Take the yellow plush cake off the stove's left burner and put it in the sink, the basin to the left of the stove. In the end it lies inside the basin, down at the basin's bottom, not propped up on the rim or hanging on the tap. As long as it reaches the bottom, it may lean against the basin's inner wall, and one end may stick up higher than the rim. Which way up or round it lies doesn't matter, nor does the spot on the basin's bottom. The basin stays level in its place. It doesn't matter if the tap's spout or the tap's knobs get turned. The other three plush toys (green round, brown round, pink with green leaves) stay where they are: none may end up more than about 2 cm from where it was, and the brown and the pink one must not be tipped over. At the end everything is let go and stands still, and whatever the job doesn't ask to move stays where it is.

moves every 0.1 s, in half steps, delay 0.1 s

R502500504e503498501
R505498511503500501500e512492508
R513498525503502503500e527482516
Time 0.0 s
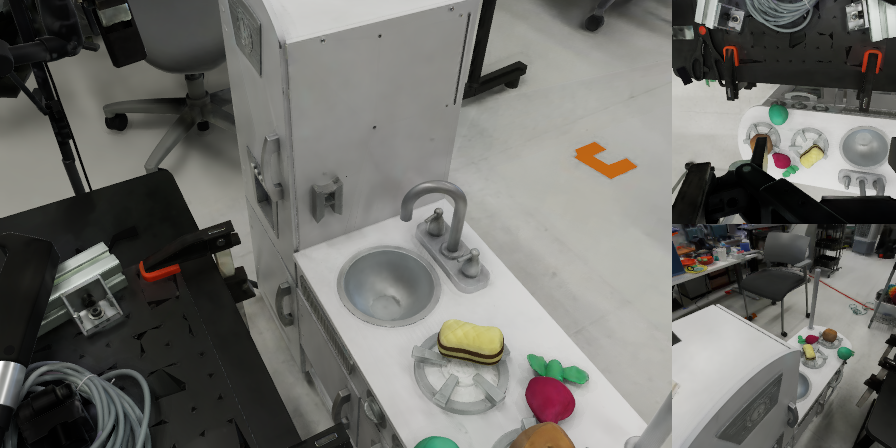C545 R465557345517597482456524586087e369463278

R526496543506502504500e547470527
R539494561510506507500e571458540
R554494579511508510500e595448553
R568498592515512513500e619442567
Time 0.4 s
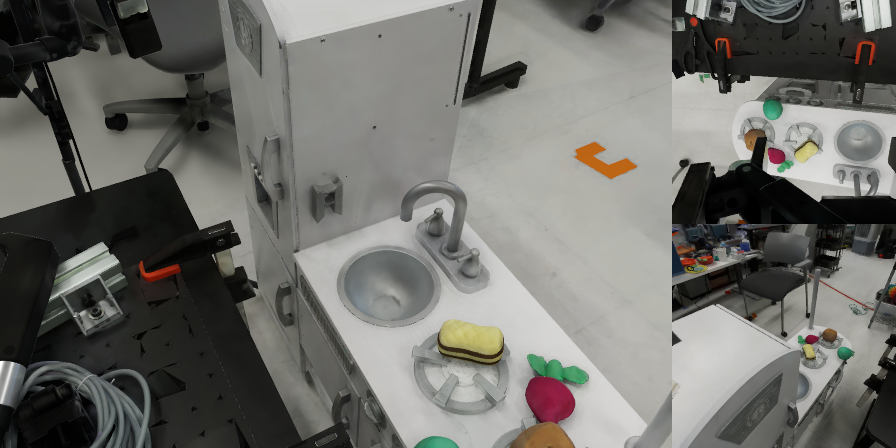C545 R469557352516598486456519587087e376459282

R582508603516516515500e640442581
R598520609514518516500e661446591
R615534612515522518500e678456601
R630548612515524518500e692472608
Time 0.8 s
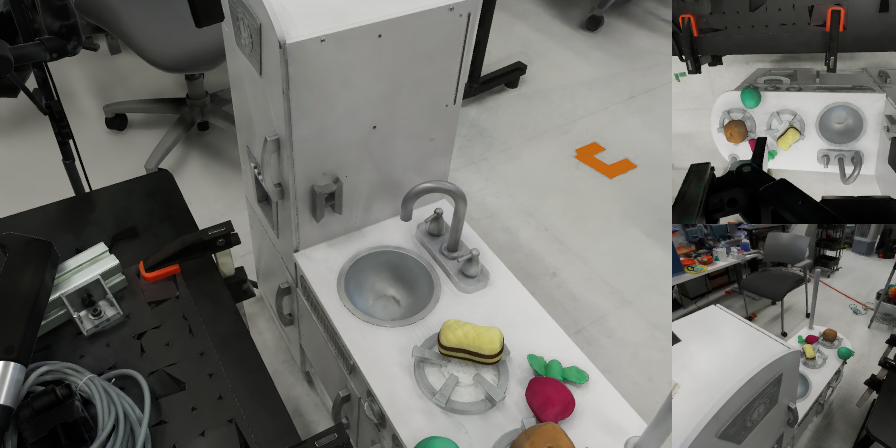C545 R481559366510599494461509592087e394453292

R647566609515528518500e703490612
R658586604514530516500e710510613
R667608595511532515500e714534613
R672630586508534514500e712556612
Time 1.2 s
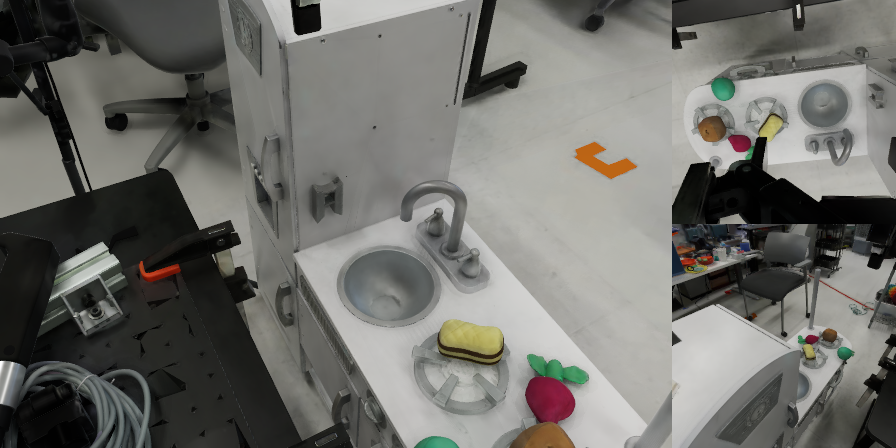C545 R498568377503600501472500596087e416453304

R671650576508534512500e708580609
R671668562506536508500e701602602
R668684544503536507500e689622592
R660696528502536505500e674638583
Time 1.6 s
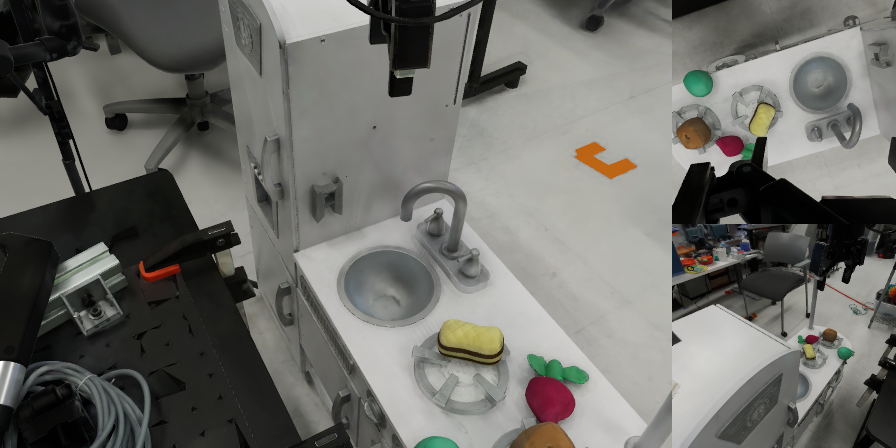C545 R523594384498600505490495599087e446466318

R651704512499534503500e659652573
R636708499498532501500e641660563
R622706488497530499500e621664552
R607702480495528498500e603664543
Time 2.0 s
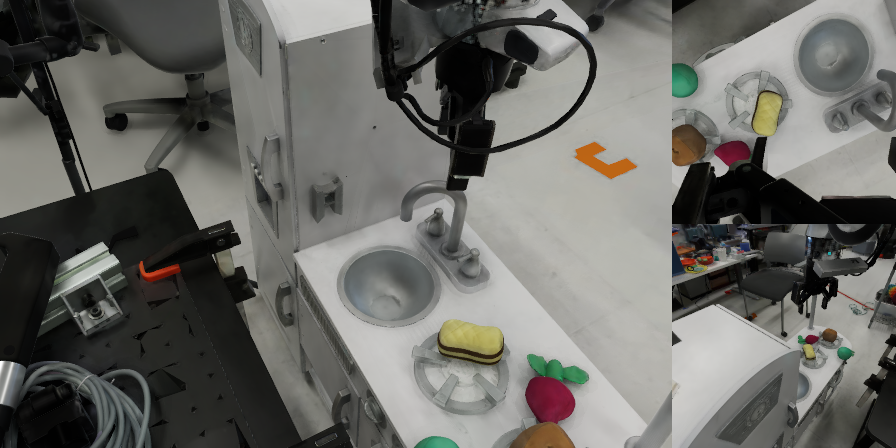C545 R539625382496600504506496600087e465485327

R593690473494526496500e586660533
R578676469493524494500e569652526
R566658467495520494500e553640520
R557638470495516494500e542624514
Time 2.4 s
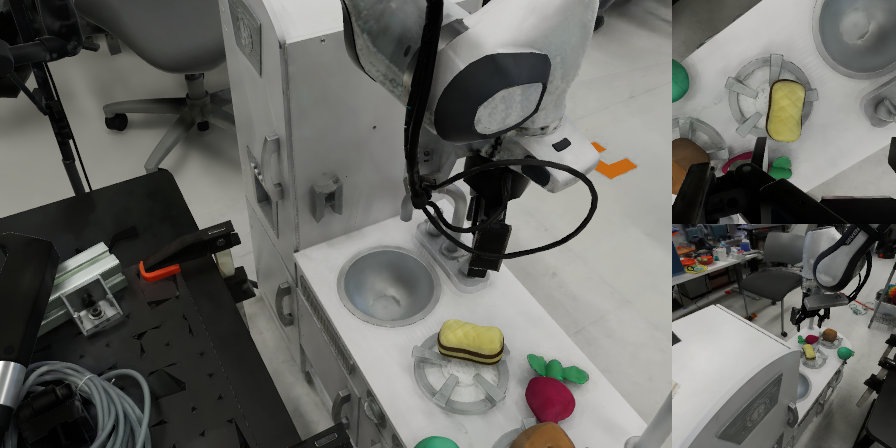C545 R546652375497600501516499599087e475504331

R547612474495514494500e530606508
R540584482498510495500e520584506
R534554489498508495500e512558503
R530528497498506495500e507536501
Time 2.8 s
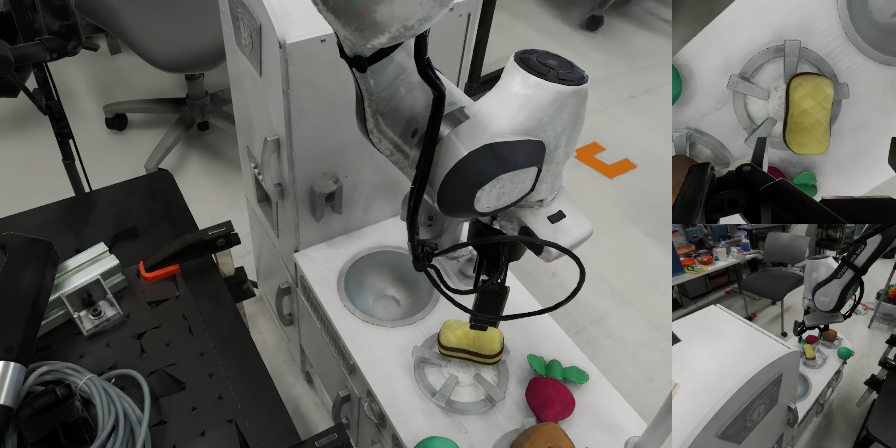C545 R549665371498600500520500598087e479515332

R526508504500504496500
R522500505
R519496502
R516498501
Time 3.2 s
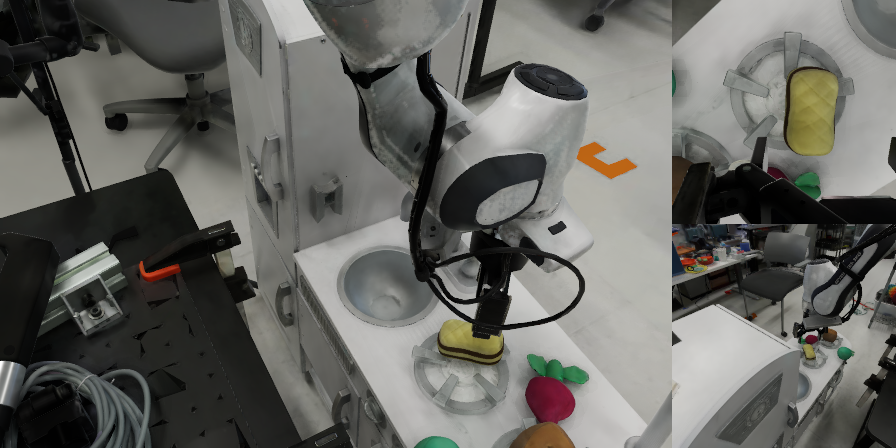C545 R550666372499600500521500598087e479518332

R515500500
R512500501
R508502503
R503502503
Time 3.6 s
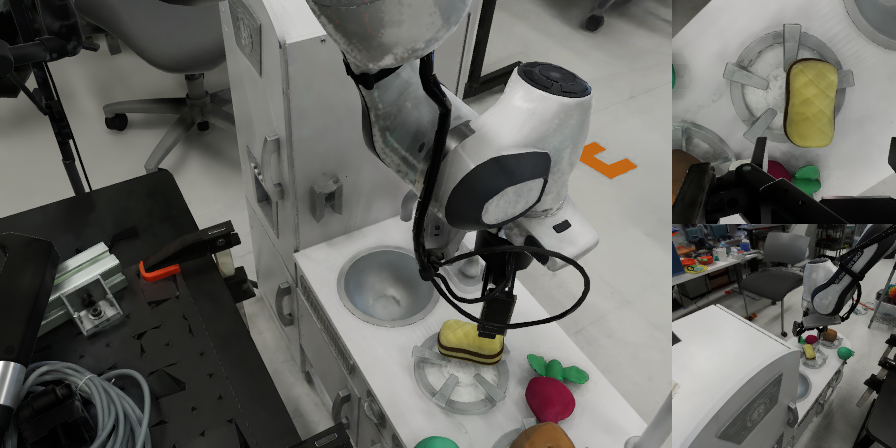C545 R552665371500600500522500598087e480518332

R500502504
hold
hold
hold
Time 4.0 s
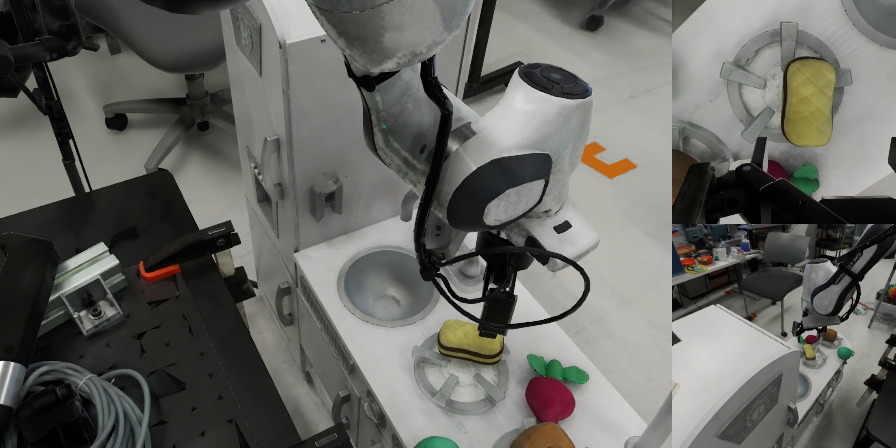C545 R552666372500600500522500598087e480519331

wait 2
R491520495498500501493
R484538494498500501493
R479566492500500500490
R478586495499500498495
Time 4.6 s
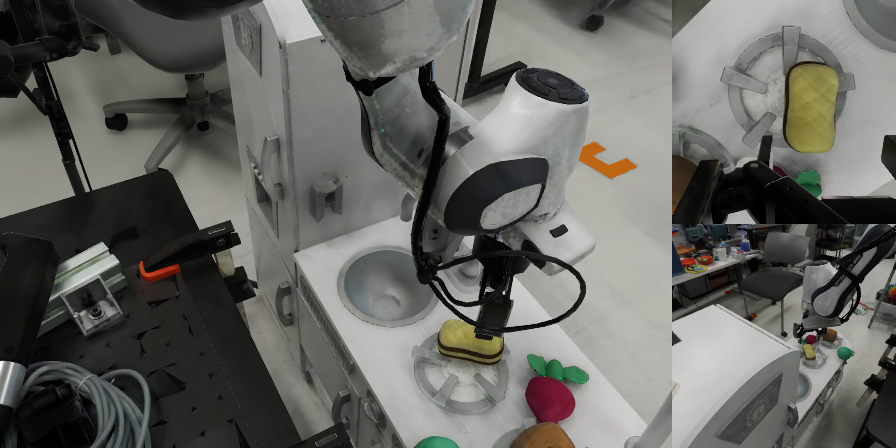C545 R549671371499600500522500598077e480522332

R486572498
R494562501
R502550504
R505536506
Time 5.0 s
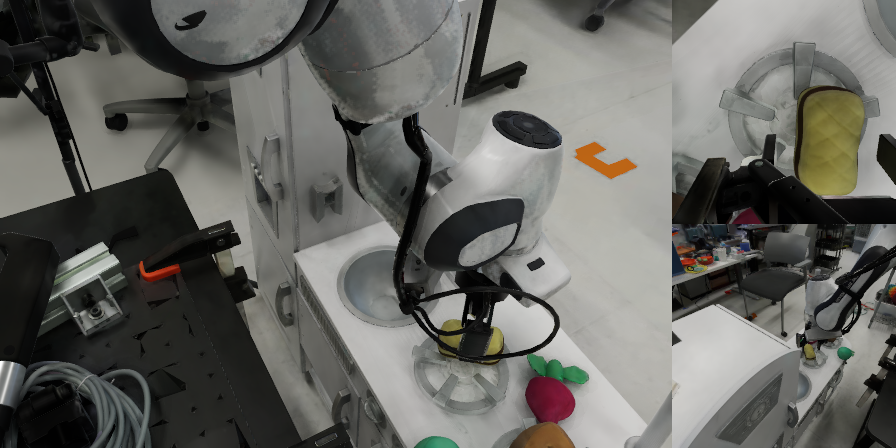C545 R547680370499600500522500598075e481528332

R507528506
R507518506
R505512506
R504506505499500498489
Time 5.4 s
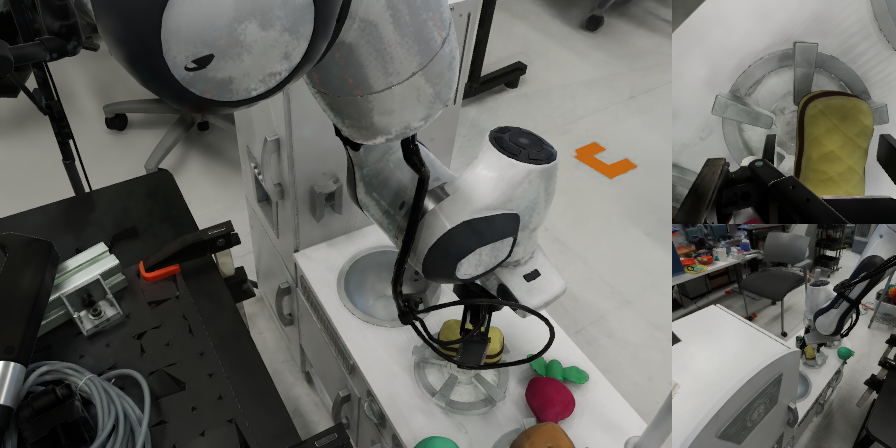C545 R547683370499600500522500597075e481532332

R504504505499500498489
R502504504499500498460
R502506504499500498460
R501504502497500499460
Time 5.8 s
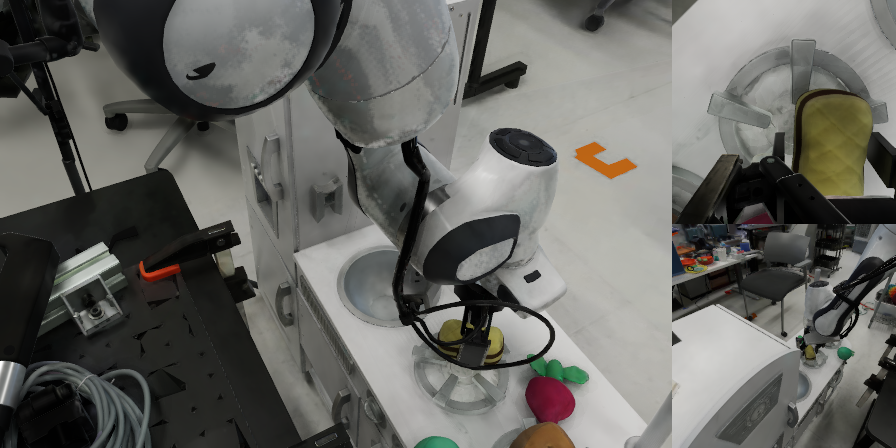C545 R548684371500600500522500597053e481533332

R500504500497500499460
R499490498498500501460
R499476498498500501460
R496452502498494501460
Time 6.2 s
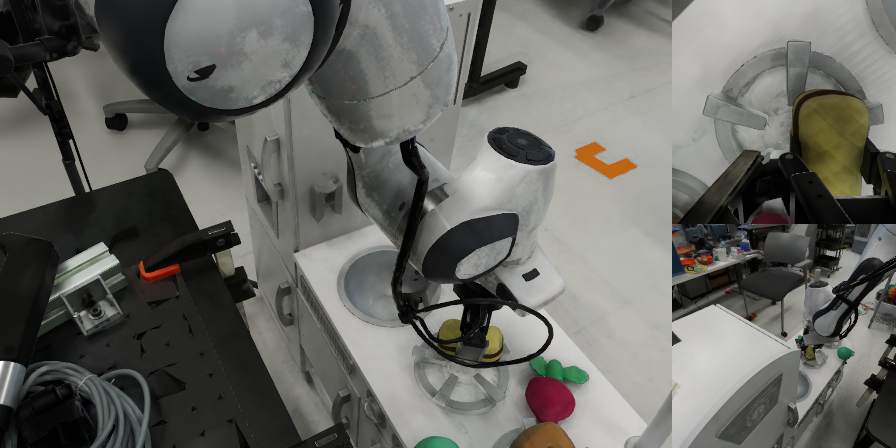C545 R548684371500600500523500597041e480532333

R490426507498490501460
R483418512498486501490
R470416511497486503490
R463432506497486503490
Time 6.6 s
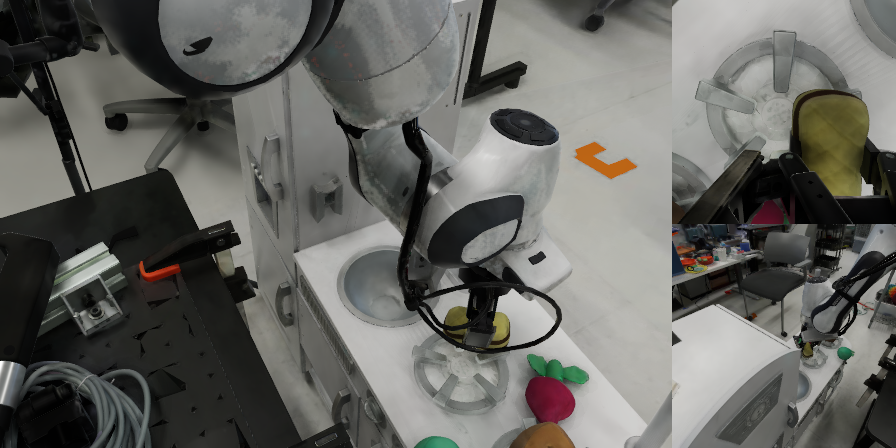C545 R550676375502600501519499598041e480528333

R460448499496488506490
R463464491496490506490
R469474486496492506490
R475478483498494505490
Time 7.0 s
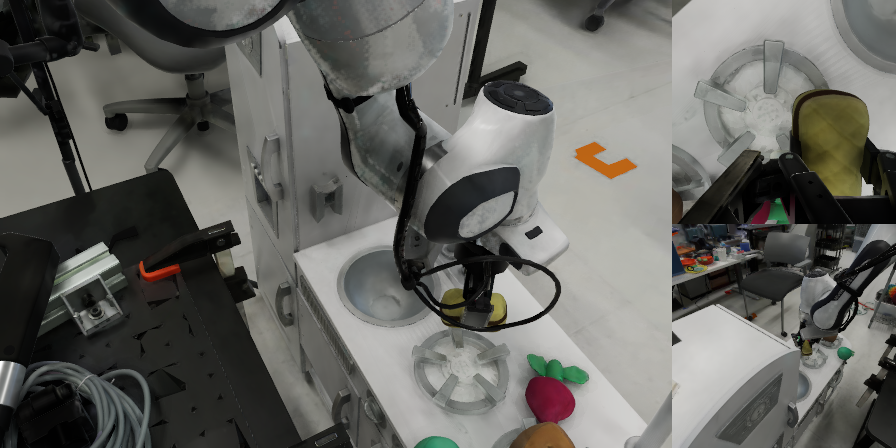C545 R548673377502600501517499599041e479524334

R477478484498494505490
R480476485498494505490
R482476484498494505490
R483478486498496505490
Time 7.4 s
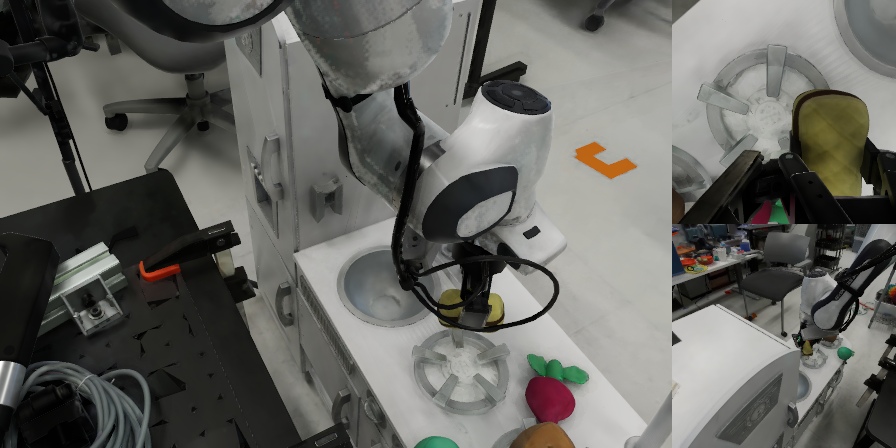C545 R547672376502600500516499599041e479523334

R483486486
R483494488
R490500493
R495504498
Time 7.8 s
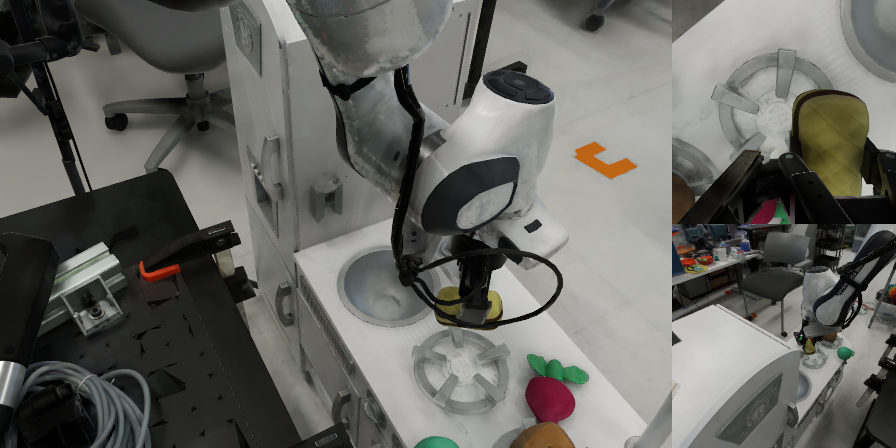C545 R545670374500600499514501599041e479519334

R499506503
R502506505
R502504505
R502504505
R504504505
R504504505
R504504505
R504504505
R506504504
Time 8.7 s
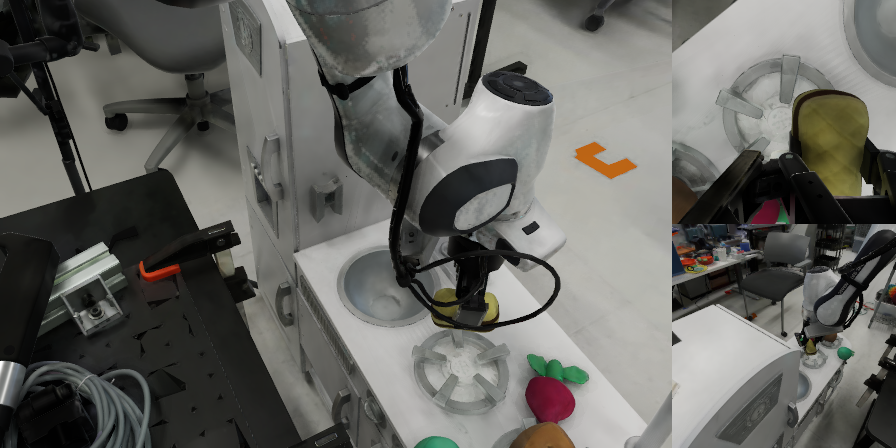C545 R544670374499600499515501599041e479519334

R496502515502492499490
R486502528502482499490
R471502546499470498490
R459500559499460498490
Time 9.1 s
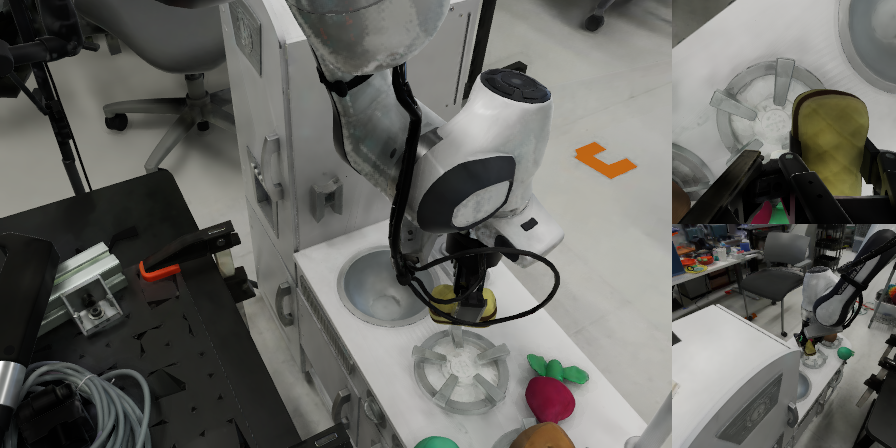C545 R543670378498600501509499600041e478519335

R449502567498452496490
R445502571497446497490
R458504548496458495490
R457510546496458495490
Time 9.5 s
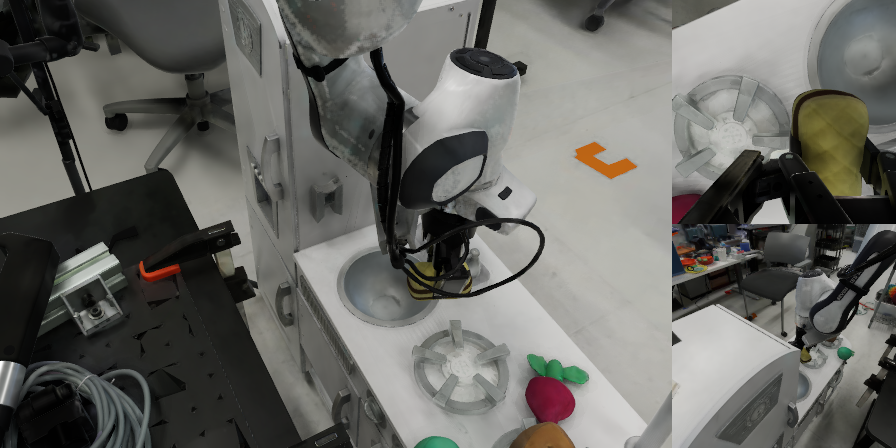C545 R535669389498600502486498599041e476519338

R455516547496454495490
R466516536497462497490
R464530541497458497490
R464544547498454496490
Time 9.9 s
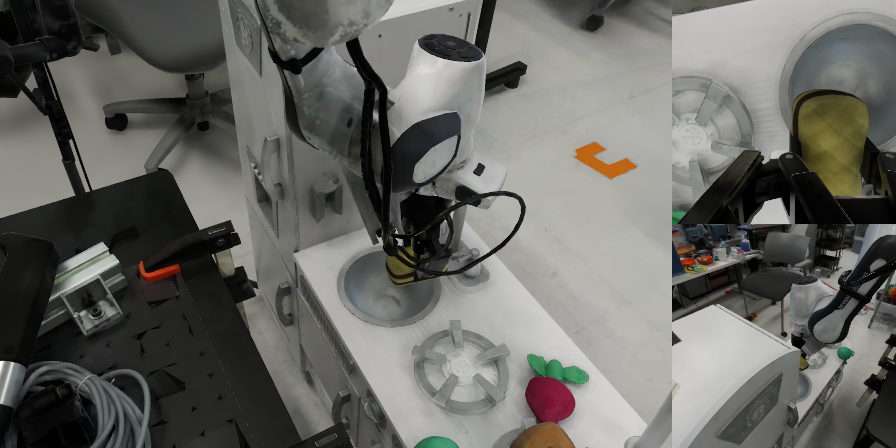C545 R529670396498600501468498595041e474520341

R475540538498462495490
R481560535498464495490
R487576530498462495490
R491580528498464495490
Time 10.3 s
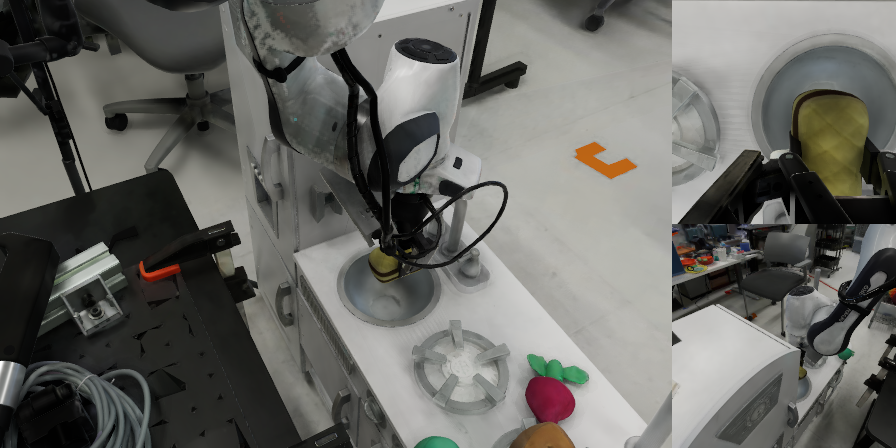C545 R524676401498600500451498587041e473526343

R497594523499472494490
R502602519499480494490
R507586515499486494490
R510580513499490494490
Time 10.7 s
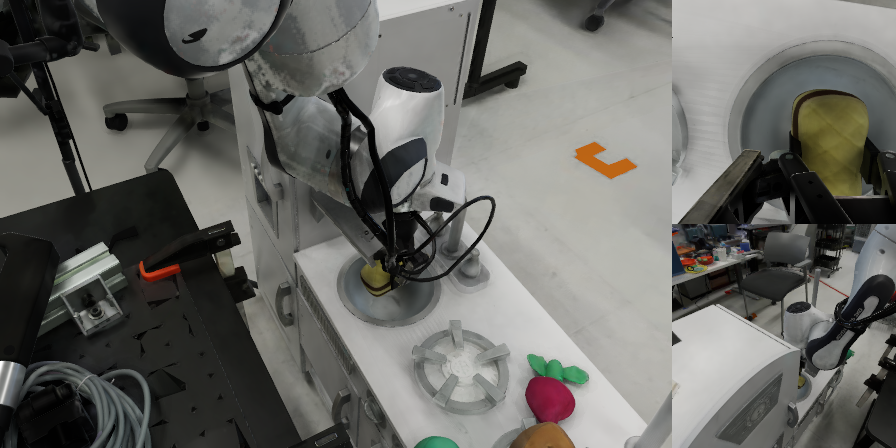C545 R521688403497600500443498582041e473536344

R510576513499492494490
R512562512499494494490
R509554511498494495490
R509540509498494495490
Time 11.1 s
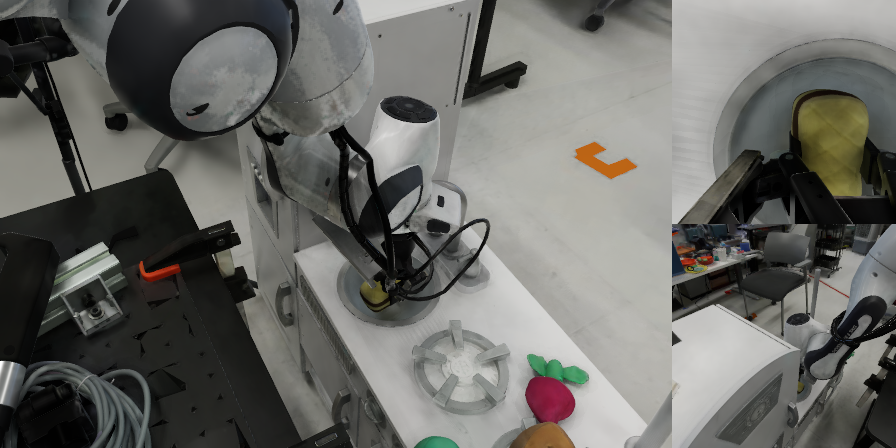C545 R522697403497600501442498581041e472546344

R507530510498494495490
R507520510498494495490
R506516508498496495490
R503514507498496495524
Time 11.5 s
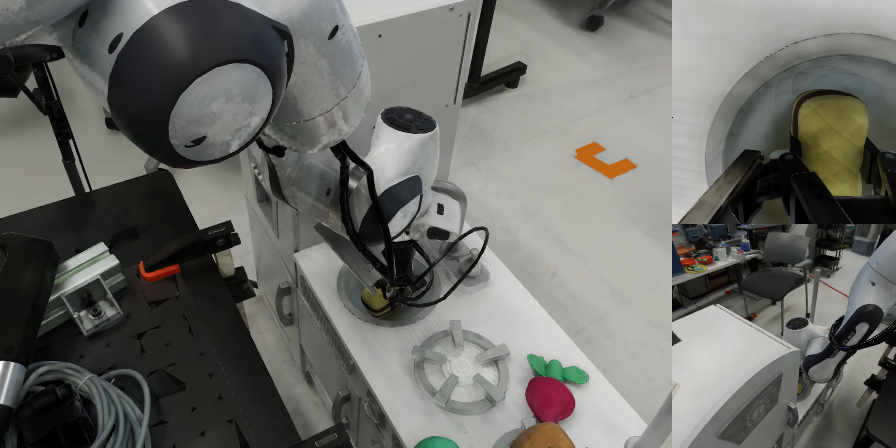C545 R523699404498600501442498581041e471550344

R502514505498496495524
R500512504498496495525
R500512504498494496517
R500496504498494496509
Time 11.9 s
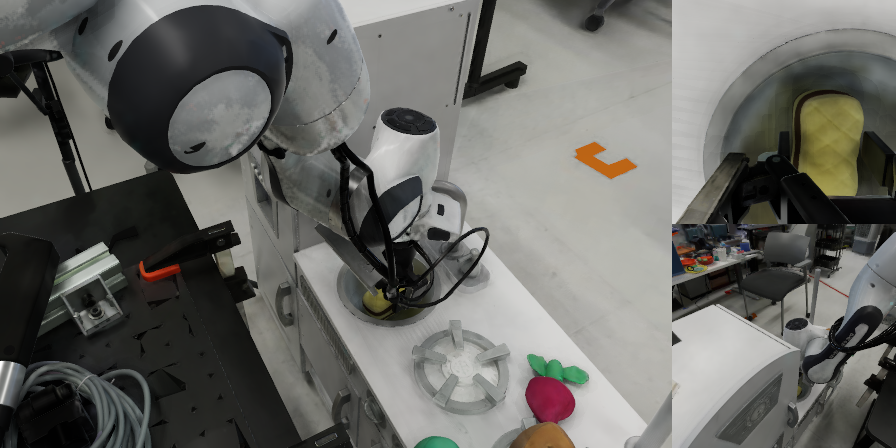C545 R523700404498600501442498581065e471550344

R502482504498496496500
R501454502498496496500
R499426498498496496500
R495396494
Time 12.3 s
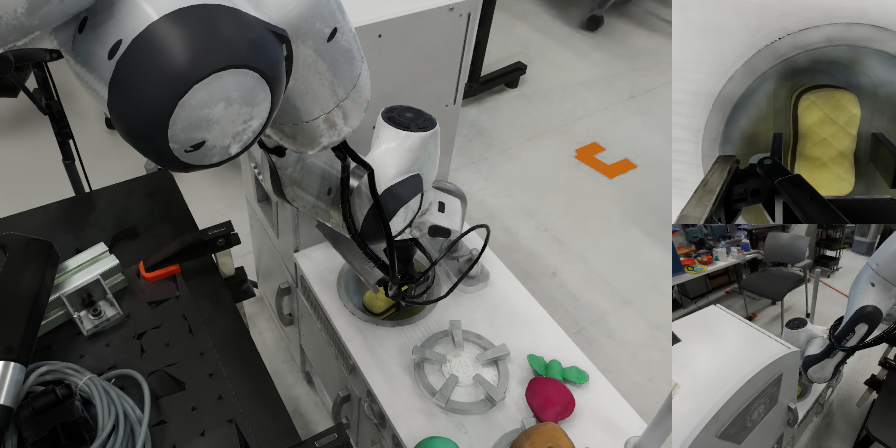C545 R524697405499600501441498581066e471547344

R489376485
R482364475
R477360464e502334495
R474374457e498348490
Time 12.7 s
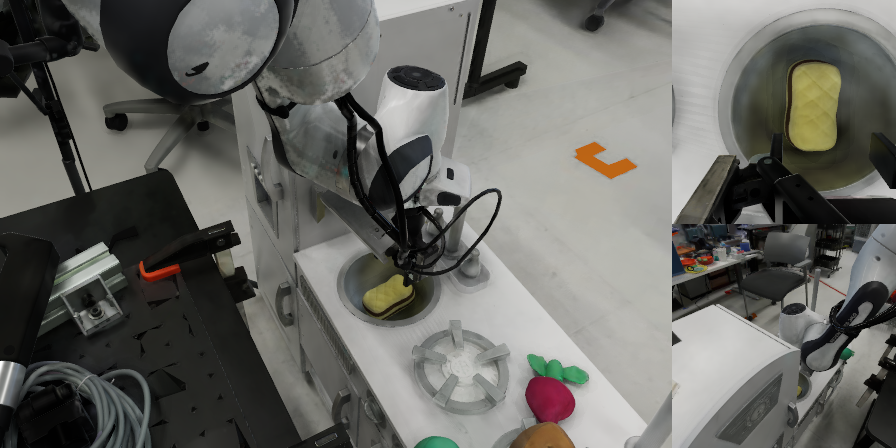C545 R525682407499600501440499580066e472534345

R471388456
R472416458
R475438461
R478460466
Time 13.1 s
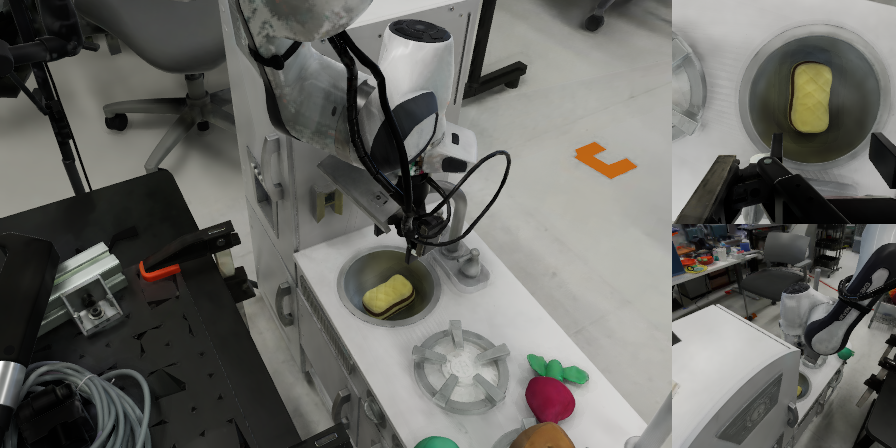C545 R524669404499600500439499579066e473521343

R481476473
R484484479
R487488482
R491486484
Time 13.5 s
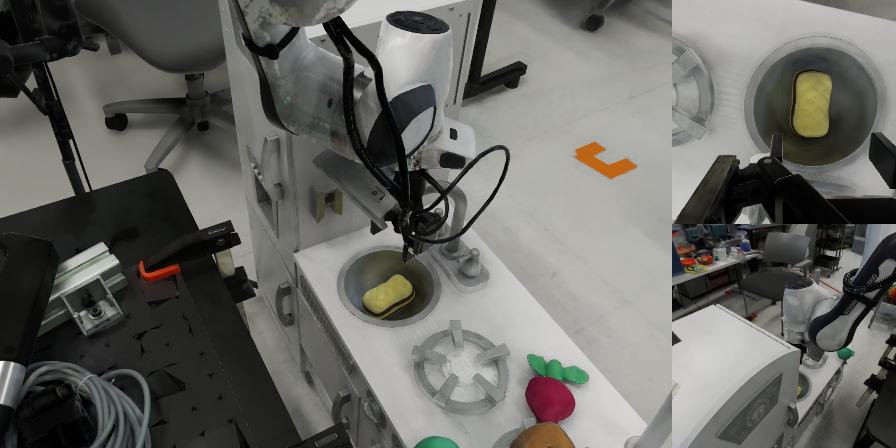C545 R523668403499600500439499579066e472517343

R493486485
R493486485
R490490487
R490496492
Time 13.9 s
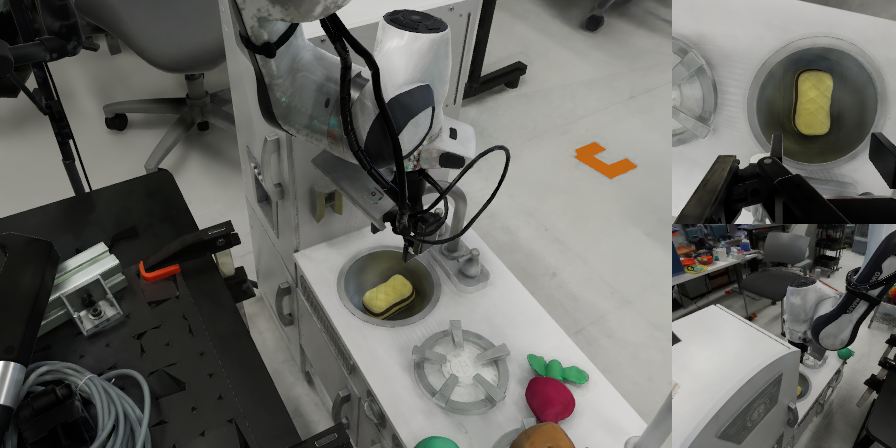C545 R522666401500600501440499580066e472515342

R491502495
R496504500
R499504503
R502504504
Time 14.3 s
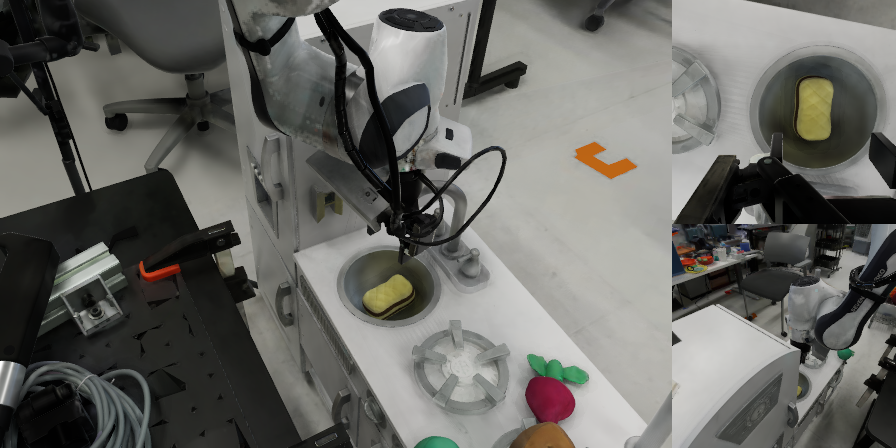C545 R521666400499600500440500580066e472514342

R504504505
R504504505
R505502502
R505502502
R504502505
R504502505
R504502505
R503504503
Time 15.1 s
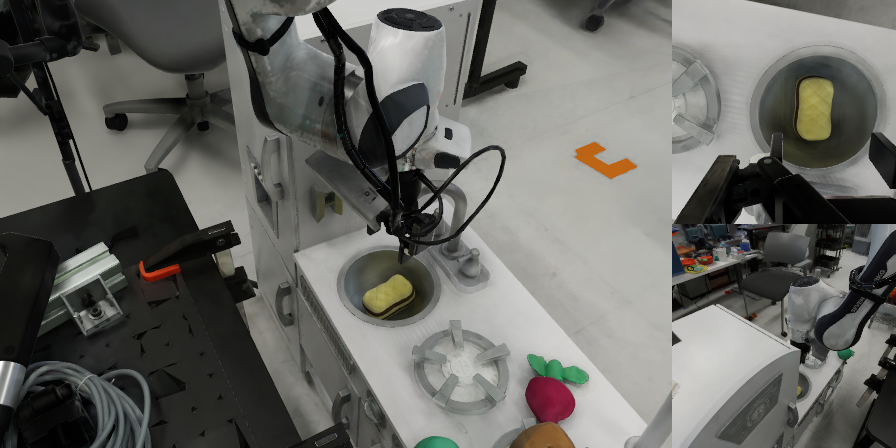C545 R522666400500600500440500580066e472514343

R501504502
R501506502
R500506500
R500506500
R498506501
R500504500
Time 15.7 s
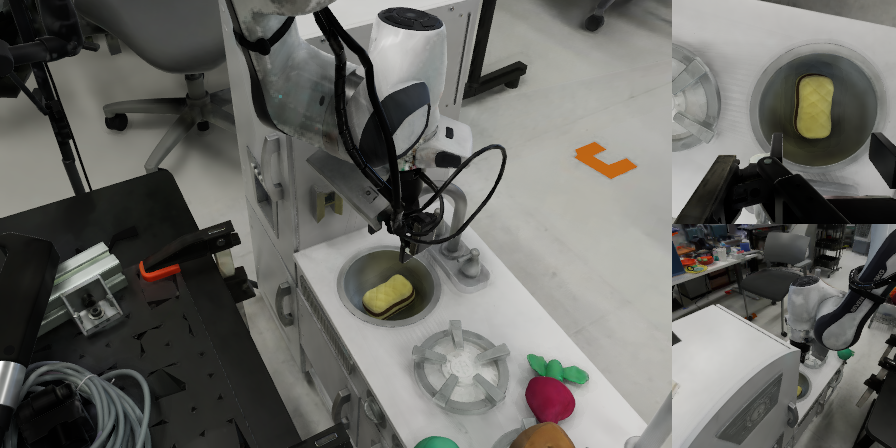C545 R522666401500600500440500580066e472514343

hold
hold
hold
hold
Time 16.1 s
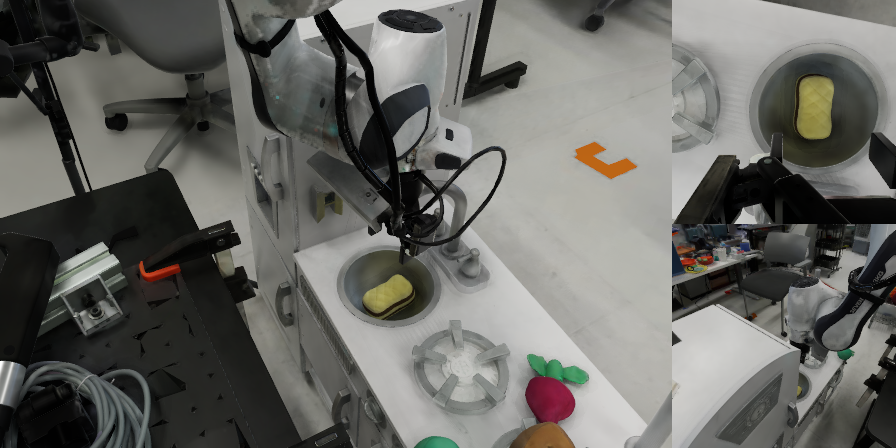C545 R522666401500600500440500580066e472515343

hold
hold
hold
hold
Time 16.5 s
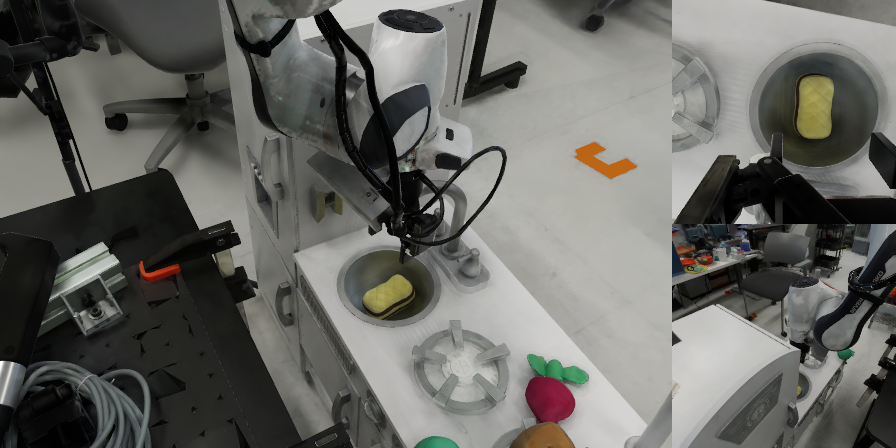C545 R522666401500600500440500580066e472515343

done
